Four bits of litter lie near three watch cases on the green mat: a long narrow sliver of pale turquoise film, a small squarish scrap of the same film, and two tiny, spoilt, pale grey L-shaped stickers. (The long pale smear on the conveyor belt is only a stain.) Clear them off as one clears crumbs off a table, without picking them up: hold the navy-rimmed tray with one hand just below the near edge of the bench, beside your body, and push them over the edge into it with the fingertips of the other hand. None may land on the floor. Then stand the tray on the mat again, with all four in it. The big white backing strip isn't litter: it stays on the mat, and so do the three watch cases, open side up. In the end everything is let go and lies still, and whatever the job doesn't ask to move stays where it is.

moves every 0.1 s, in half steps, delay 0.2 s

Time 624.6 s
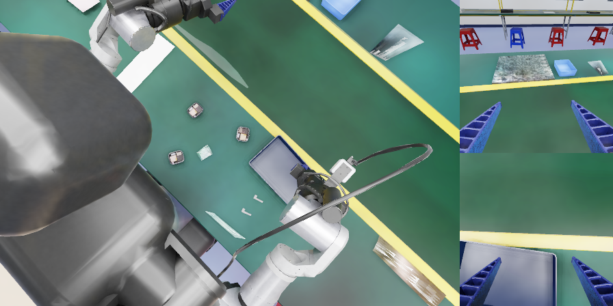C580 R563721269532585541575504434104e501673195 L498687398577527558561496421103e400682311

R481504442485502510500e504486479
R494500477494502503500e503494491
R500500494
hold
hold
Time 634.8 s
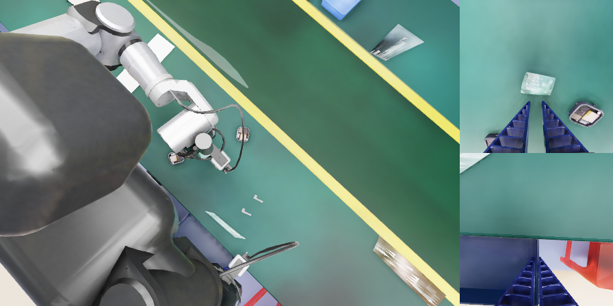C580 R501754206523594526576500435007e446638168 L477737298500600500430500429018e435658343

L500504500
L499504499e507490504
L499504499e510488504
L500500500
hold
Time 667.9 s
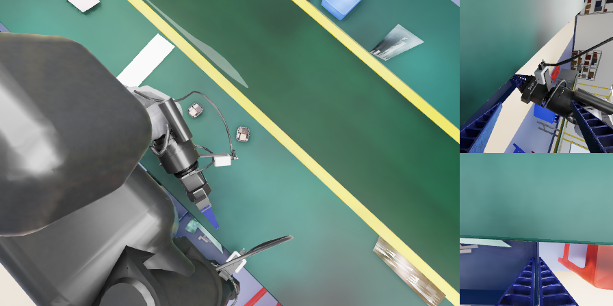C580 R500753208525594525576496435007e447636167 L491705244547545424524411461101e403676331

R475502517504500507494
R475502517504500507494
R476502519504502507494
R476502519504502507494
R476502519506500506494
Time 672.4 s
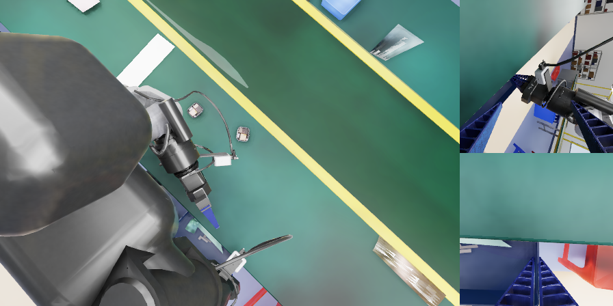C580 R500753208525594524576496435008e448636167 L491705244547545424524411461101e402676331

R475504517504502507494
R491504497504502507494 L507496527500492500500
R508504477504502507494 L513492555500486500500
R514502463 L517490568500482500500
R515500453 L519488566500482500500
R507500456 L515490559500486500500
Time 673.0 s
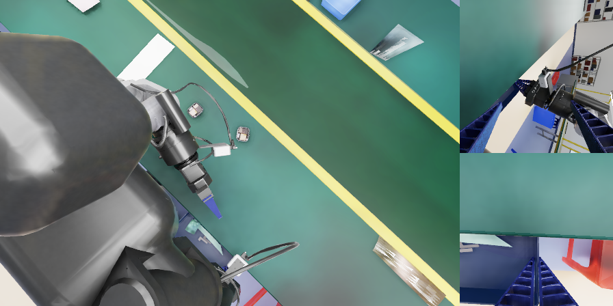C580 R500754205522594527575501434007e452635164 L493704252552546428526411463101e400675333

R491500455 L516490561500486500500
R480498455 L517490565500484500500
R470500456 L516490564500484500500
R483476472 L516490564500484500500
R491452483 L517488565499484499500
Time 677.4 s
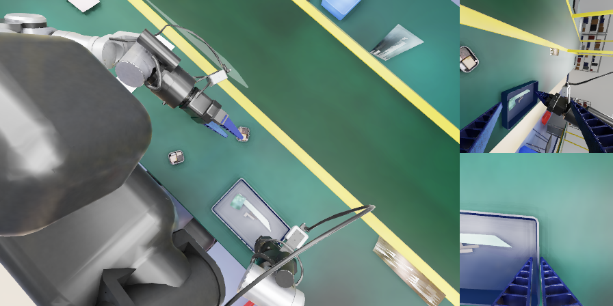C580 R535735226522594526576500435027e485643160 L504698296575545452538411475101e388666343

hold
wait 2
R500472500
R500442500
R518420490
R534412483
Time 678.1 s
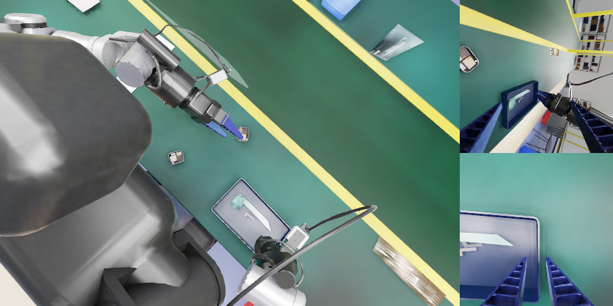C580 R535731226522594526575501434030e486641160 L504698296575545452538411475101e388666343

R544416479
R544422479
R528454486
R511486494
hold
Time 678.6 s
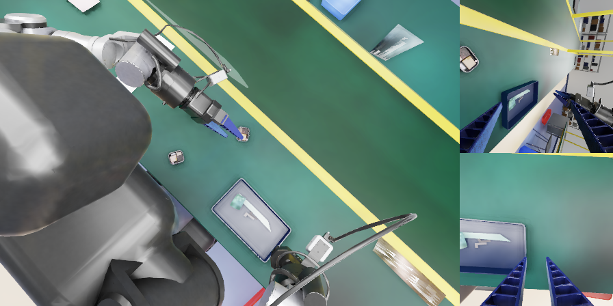C580 R543711222522594527575501434030e491629156 L504698296575545452538411475101e388666343

hold
hold
hold
hold
hold
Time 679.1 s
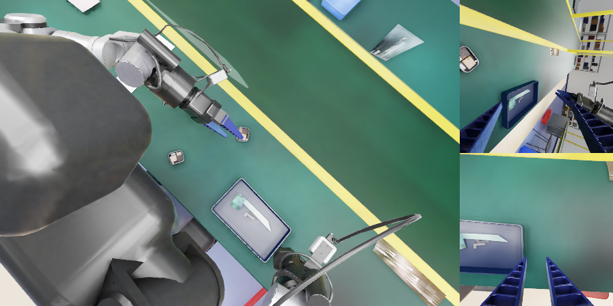C580 R543710222523594526576500434030e491628156 L504698296575545452538411475101e388666343

hold
hold
hold
hold
hold
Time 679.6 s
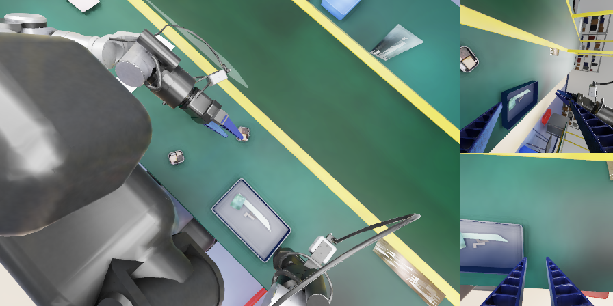C580 R543710222523594526576500435030e491628156 L504698296575545452538411475101e388666343

hold
hold
hold
hold
hold
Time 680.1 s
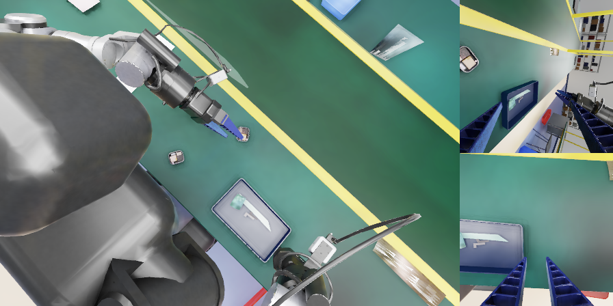C580 R543710222523594526576500435030e491627156 L504698296575545452538411475101e388666343

done
